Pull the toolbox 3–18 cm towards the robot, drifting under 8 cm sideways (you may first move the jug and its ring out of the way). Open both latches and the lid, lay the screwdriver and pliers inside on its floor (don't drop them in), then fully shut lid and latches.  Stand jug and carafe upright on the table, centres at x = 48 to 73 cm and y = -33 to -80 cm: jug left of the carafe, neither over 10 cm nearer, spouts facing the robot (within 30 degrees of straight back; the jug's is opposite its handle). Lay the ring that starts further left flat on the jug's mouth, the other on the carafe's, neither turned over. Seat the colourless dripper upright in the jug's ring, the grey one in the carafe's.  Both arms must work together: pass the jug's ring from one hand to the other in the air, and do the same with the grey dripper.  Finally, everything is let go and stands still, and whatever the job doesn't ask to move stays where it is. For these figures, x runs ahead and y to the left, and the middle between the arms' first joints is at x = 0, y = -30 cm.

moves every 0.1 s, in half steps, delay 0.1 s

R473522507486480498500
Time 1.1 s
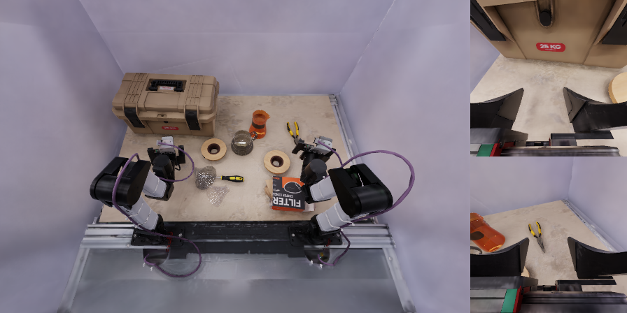C562 R584684369530494595595503470088 L422703369480523595598511518088

R448546512471462493500
R413556518458434494500
R389550521454416494500
R381524529459408498500
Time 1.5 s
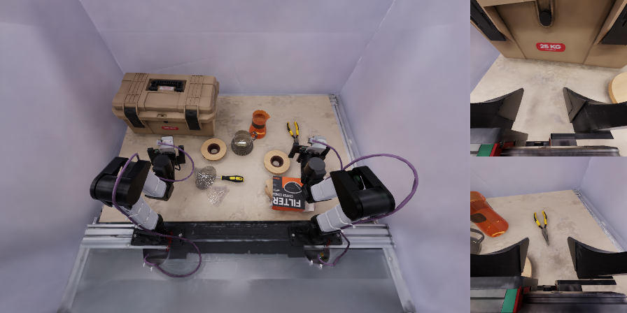C562 R577691370513508599599497487088 L422703369480523595598511518088

R377512528461404499500
R384508524461404497500
R390504519461406497500
R399498522464412495500
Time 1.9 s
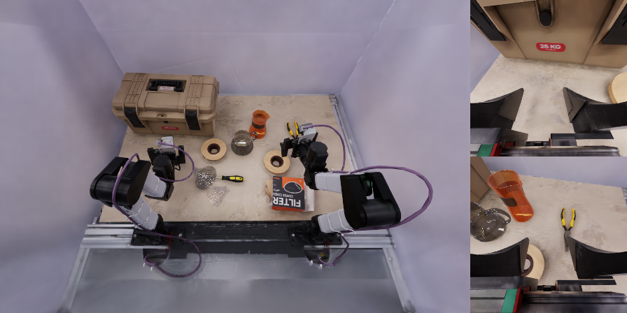C562 R561692377473525593596498528088 L422703369480523595598511518088

R408502522464416493500
R423506527467426490500
R436500531474436490500
R450488535486448492500
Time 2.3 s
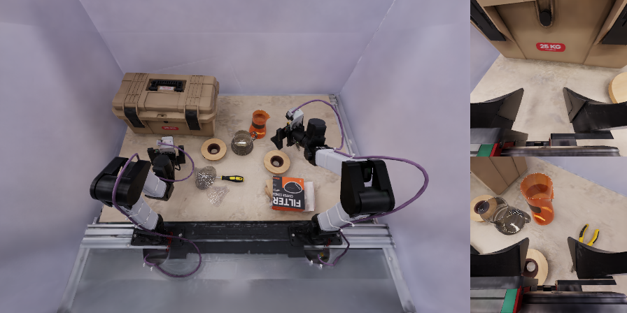C562 R548690385444538573580502560088 L422703369480523595598511518088

R456478535497456495500
R465480525501466496500
R470480518502472499500
R479484508502480499500
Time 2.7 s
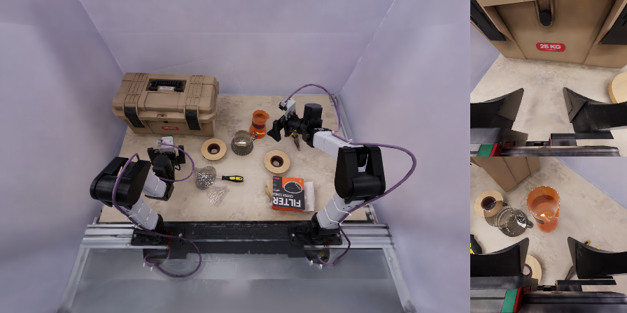C562 R543688392433542561568501573088 L422703369480523595598511518088

R484486504502486501500
R489488501502490501500
R489488501503492503500
R489486503503492503500
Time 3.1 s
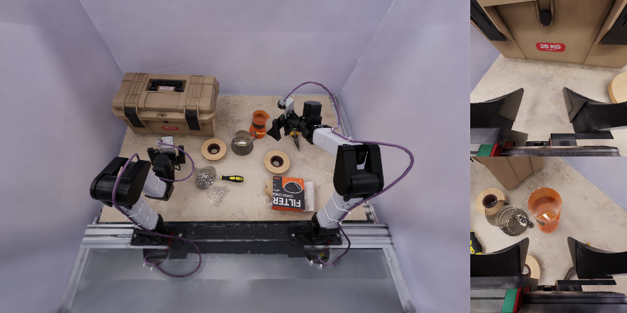C562 R542688393432543559566502575088 L422703369480523595598511518088

R488484505505492504500
R490486505506494502500
R493490502504494501500
R496496501
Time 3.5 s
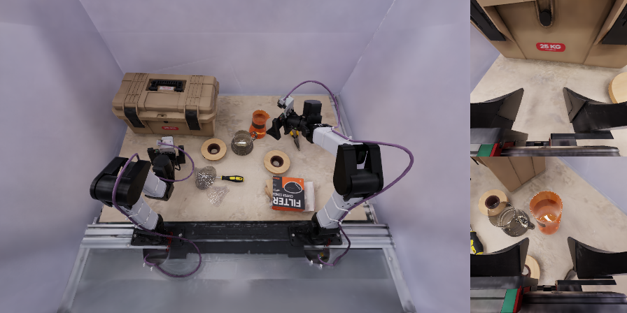C562 R542686393430542558564501577088 L422703369480523595598511518088

hold
hold
hold
hold
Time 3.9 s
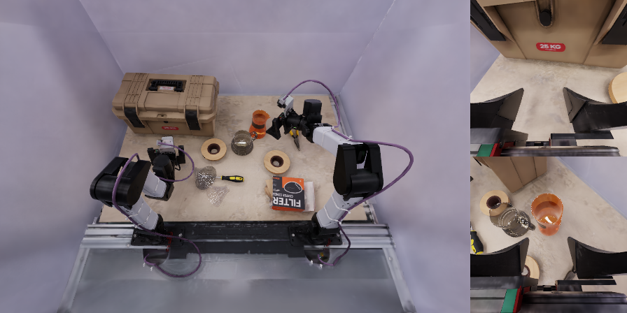C562 R541686393429541557563500578088 L422703369480523595598511518088

R483508514500502500500
R464514529
R445524544
R438528554502506501500
R445526557502510499500
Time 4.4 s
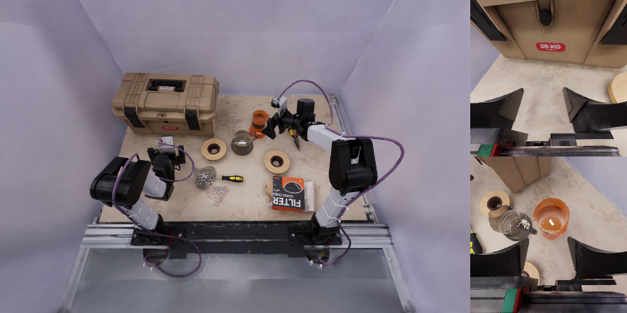C562 R534689396427542553559502580088 L422703369480523595598511518088

R453522559504512499500
R468510551504512499500
R478506539504512501500
R493504525502510501500
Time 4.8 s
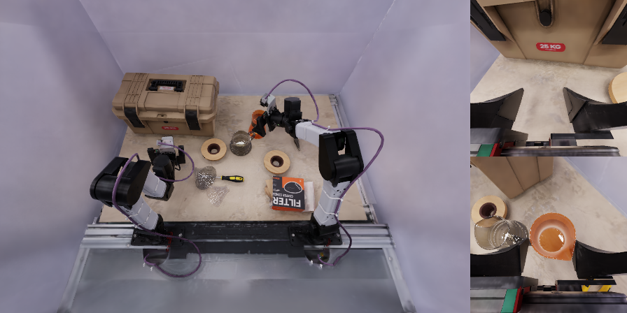C562 R525694402427542553559501581088 L422703369480523595598511518088

R501498517502510501500
R506496514502510501500
R506494514502510501500
R506494514502510501500
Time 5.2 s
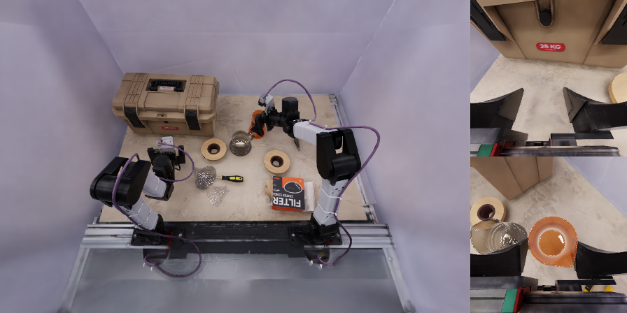C562 R524695403427542553559501581088 L422703369480523595598511518088

R506494514502510501500
R505494512502508501500
R503494509502506501500
R500496506
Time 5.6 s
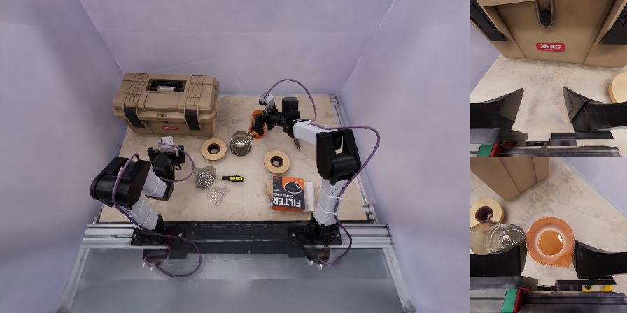C562 R525695404429542556562501579088 L422703369480523595598511518088

R499498504
hold
hold
hold
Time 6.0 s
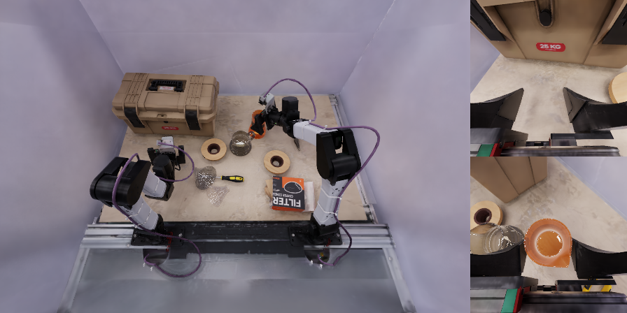C562 R525694405429542557563501578088 L422703369480523595598511518088

hold
hold
R501500498500498500460
R501500498500498500460
R501500498500498500460
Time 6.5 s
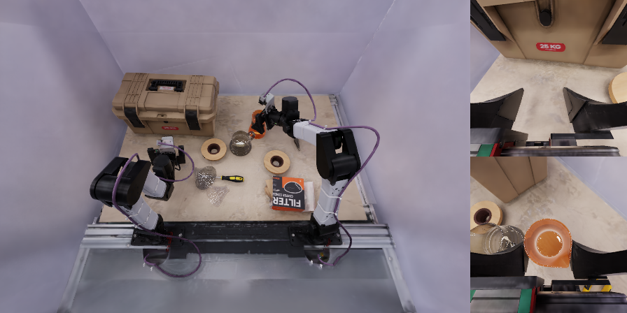C562 R525694405429542557563501578072 L422703369480523595598511518088

R501500498500498500460
R501500498500498500460
R501500498500498500460
hold
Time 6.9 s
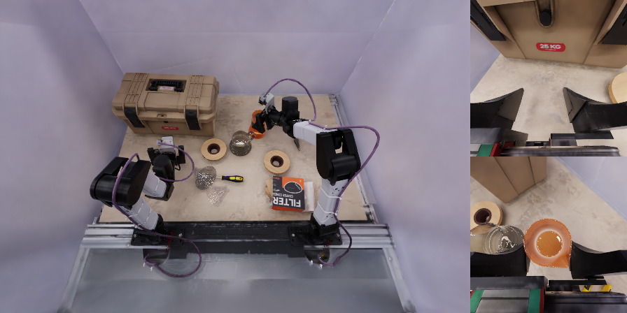C562 R525694405429542557563501578069 L422703369480523595598511518088

hold
R506484502498500499490
R513468504496500499490
R530456511496508499490
R542446515498516499490
R585438521499540496490
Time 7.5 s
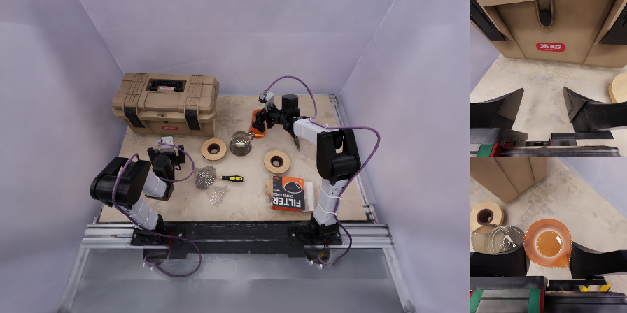C562 R526693405430545556563503577069 L422703369480523595598511518088

R624426525500562492490
R663410528505584491490
R689404525509600490490
R702424517511606493490
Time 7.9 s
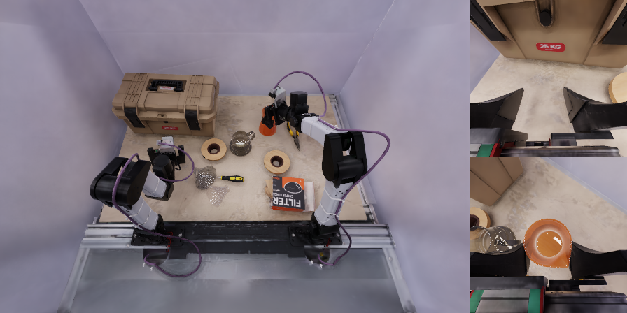C562 R542689408447549569580502560069 L422703369480523595598511518088

R706452510509610497490
R706472503507610498490
R706474501509610497490
R703460505516610496490
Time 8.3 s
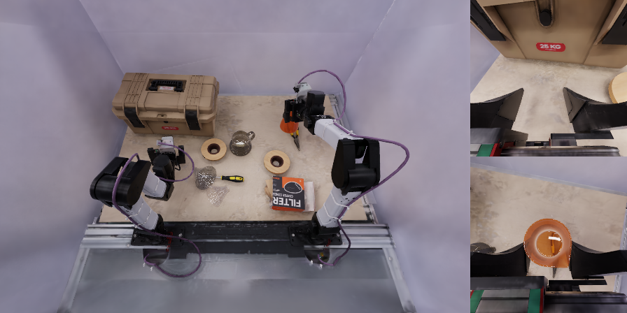C562 R570686409487552584599498517069 L422703369480523595598511518088

R701454504520608496490
R688466506524602497490
R679480514528596496490
R651496520528580496490
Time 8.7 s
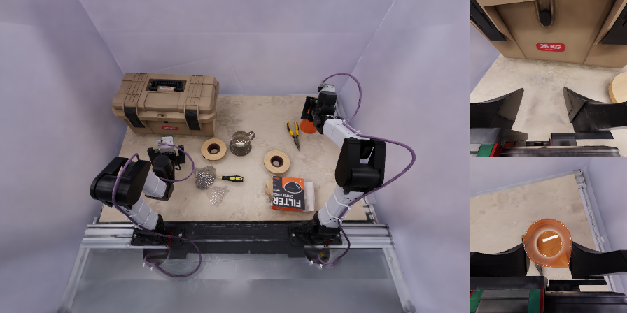C562 R596687409527551582596496472069 L422703369480523595598511518088

R627506521526568497490
R589504516524548497490
R562494516524534497490
R541494510520524496490
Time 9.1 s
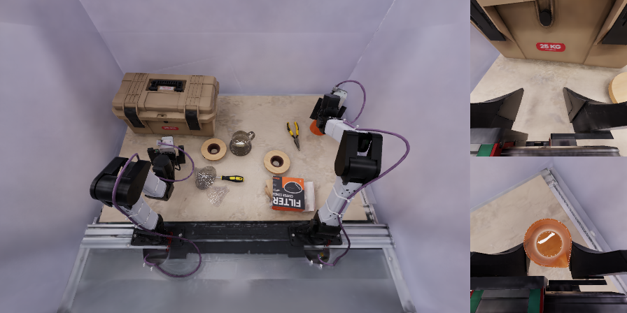C562 R611694410547548574585497448069 L422703369480523595598511518088

R530504503514518496490
R528502498509516497490
R526502491507514496490
R524502489505514497490
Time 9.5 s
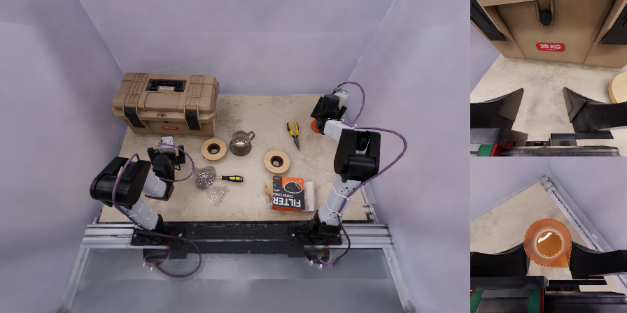C562 R612694412549544575584499445069 L422703369480523595598511518088

R525502487505514497490
R525502487505514497490
R523502486505514497490
R522502488503514497490
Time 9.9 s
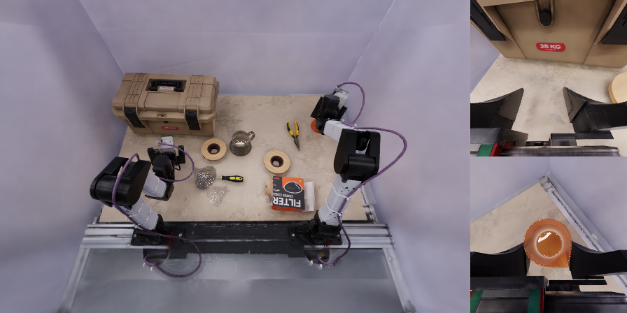C562 R613694412550543575583500444069 L422703369480523595598511518088

R518500489501510498490
R511500493499506498490
R504500495
hold
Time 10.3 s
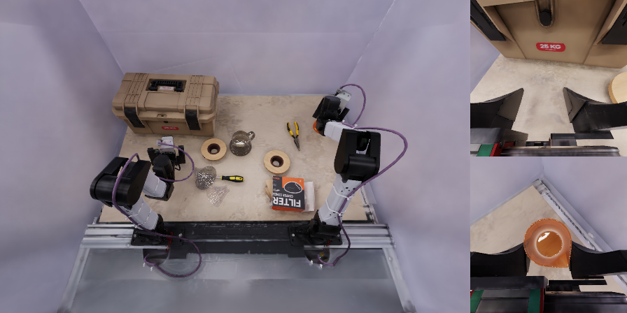C562 R616694411555542573580499440069 L422703369480523595598511518088

hold
R496500499
R496500499
R496500499
hold
hold
R496500499
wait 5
R498500499500500500519
R498500499500500500519
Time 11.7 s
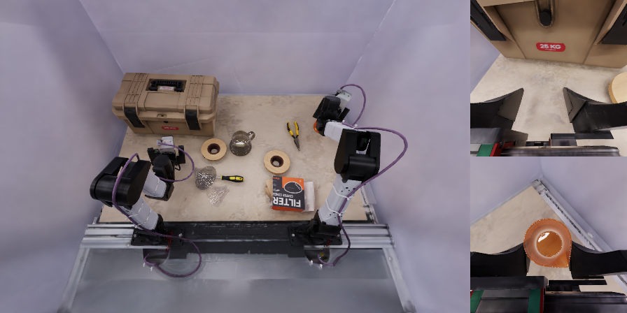C562 R616694411555541572580499440069 L422703369480523595598511518088

R498502499500500500518
hold
hold
hold
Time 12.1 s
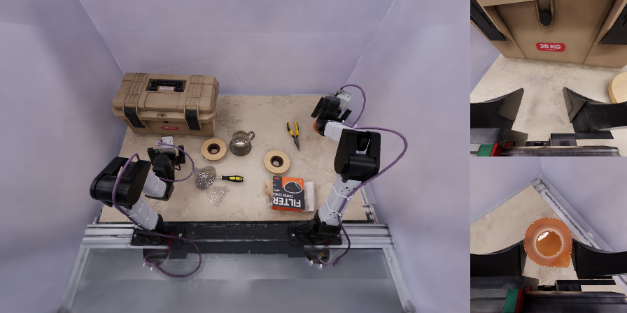C562 R616695411555542572580499440087 L422703369480523595598511518088

hold
R492488485 L517518484483508501500
R482476470498502501500 L536538469463518504500
R471458452 L576508469462534501500
R460432446 L607472476469546499500
R448410436 L642438494483556493500
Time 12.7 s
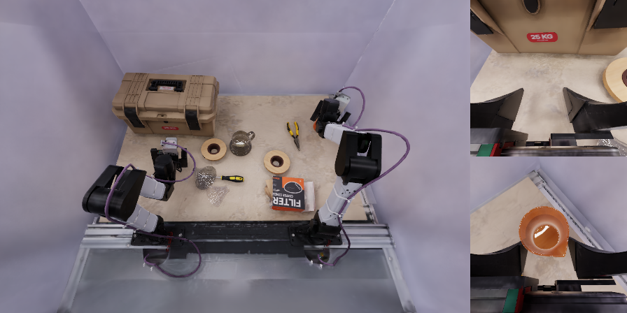C562 R614695405555545570580496440087 L428704365488533593599514508088

R443404426504502501500 L660424508491562489500
R442424428501498502500 L672438506489568488500
R442446435497492503500 L677446503487570488500
R434490436488478507494 L673446500489568488500
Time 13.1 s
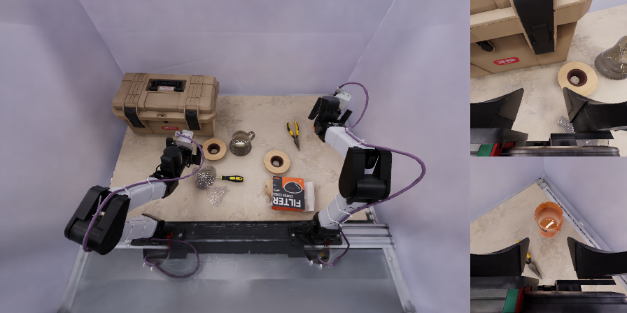C562 R605679396553541574582498442087 L452692367519535592597509476088

R423526435479464508494 L671442499491568489500
R394556416467442511487 L657464499490560491500
R369570402461424513491 L642484499490556493500
R354572389459414513484 L618502498489546495500
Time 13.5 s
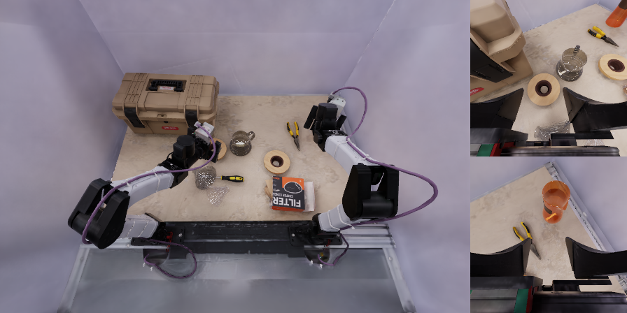C562 R594682385540550577590495456076 L477685368549536580585502447088

R353570385459412513490 L599508498491540495500
R364568390460418509488 L573500501497528497500
R375568394460422507494 L556492502501522496500
R397558413467436507500 L536482505503514497500
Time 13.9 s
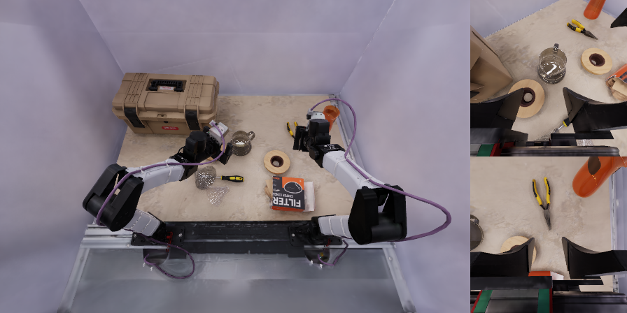C562 R574691369508565575600495494060 L490689367561541567575497434088

R414548426473446507500 L525478507505508497500
R438532448481462507500 L520474510505506497500
R455520463488472507500 L518478510505506497500
R471510479492482506500 L516478509505504497500
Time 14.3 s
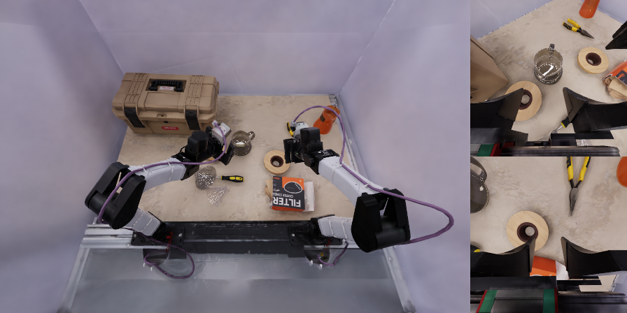C562 R563698359491574566598496518058 L492689366564541565573497432088

R479504487494488505500 L516480509505504497500
R484502491496492505500 L514482508505504497500
R485502493496492505500 L509490505
R485502493496494505500 L504498501
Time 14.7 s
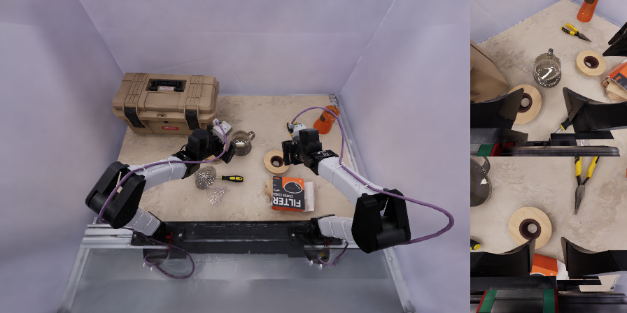C562 R562699357488575565598497521058 L494687367565539565572497430088

R487502494497494503500
R489502495497494503500
R490500497
R494500498
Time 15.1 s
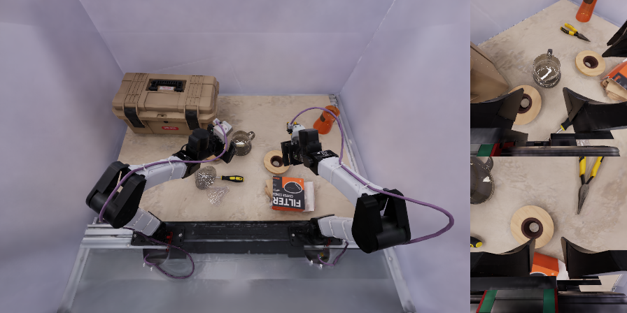C562 R561699357486576563597499524058 L494687367565539565571497430088

hold
hold
hold
hold
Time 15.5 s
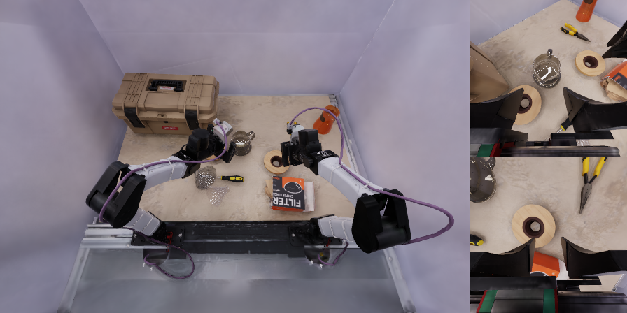C562 R560699356484576563597500525058 L494687367565539565571497430088

R501498502
R501498502
R501498502
hold
R501498502
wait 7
R494508521504502501500 L518508518
R488518540506502502500 L536514534502498501500
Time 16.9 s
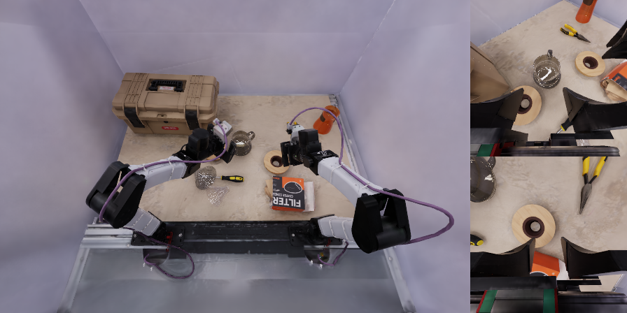C562 R560699356484576563597500525058 L494687368566539565571497430088

R486532548506502502500 L555524552
R483540549508502502500 L565520563
R485544535510500503500 L560512566505496497500
R488548526510500503500 L553506566506496495500
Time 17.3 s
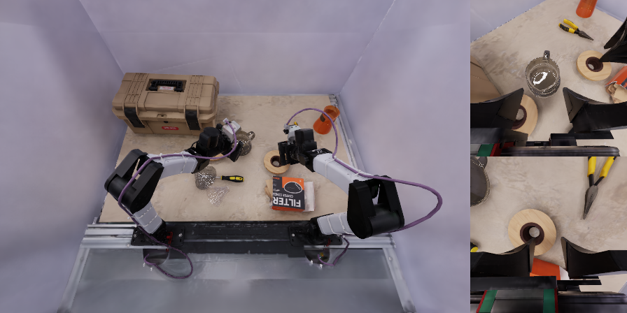C562 R559705360484577562597500525058 L503694373566542563570497428088

R495550509504502501500 L540498554506496495500
R500552494 L529494542504496495500
R500536492 L517490526503496497500
R500522494 L509484517503496497500
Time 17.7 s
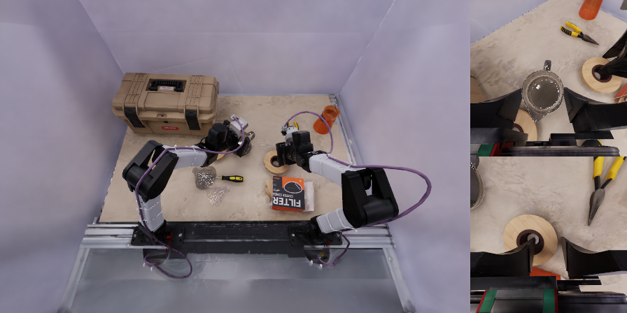C562 R558711362484576563597500526058 L508697380566541563570498428088

R499516498 L505484510503496497500
R499516496 L503484509
R500518492 L503486509
R500518492 L503486509
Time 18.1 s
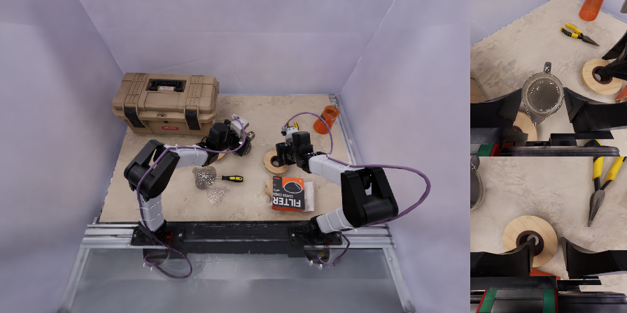C562 R558711363483575564597499526058 L509697381566541563570498428088

R501518490 L503486509
R502512494 L502488507
R502504499 L501494502
hold
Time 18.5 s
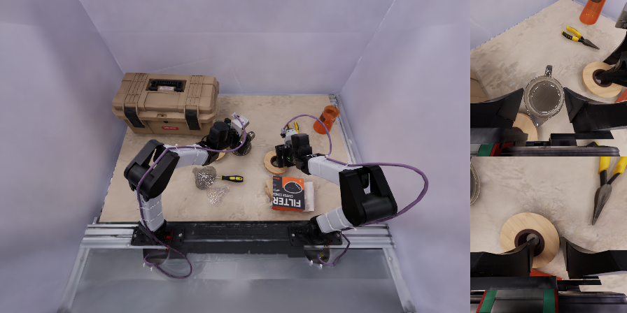C562 R558713362483576563597500526058 L509695382566539564571498429088

hold
hold
hold
R500500500498500499460 L500500500500500500460
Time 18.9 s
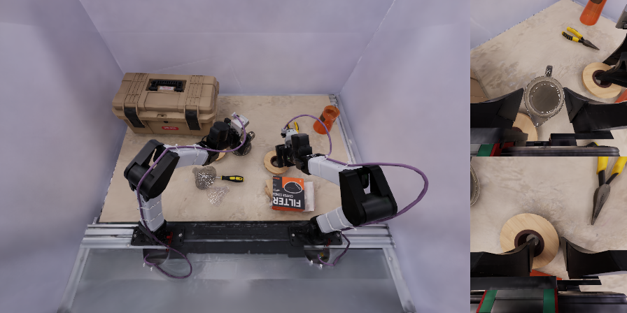C562 R558713362484576564597500525058 L509695382565539565571498430088

R500500500498500499460 L500500500500500500460
R500500500498500499460 L500500500500500500460
R501502498498498499460 L498500499500500500460
R501502498498498499460 L498500499500500500460
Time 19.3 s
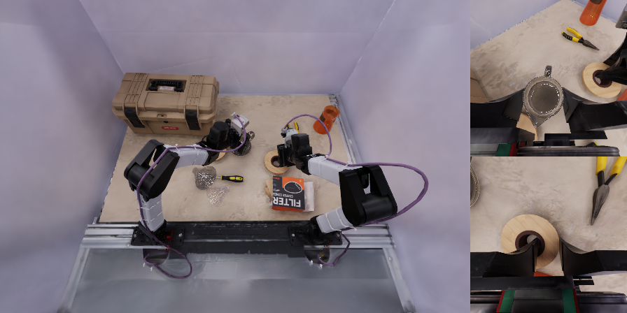C562 R558713362484575564597500524043 L510695382566539565571498430075

R501502498498498499460 L500500500500500500460
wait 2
R502484499492498498490 L497484497498500501490
R506468500489498497490 L495468496495500503490
R513440519490502497490 L496448501497496503490
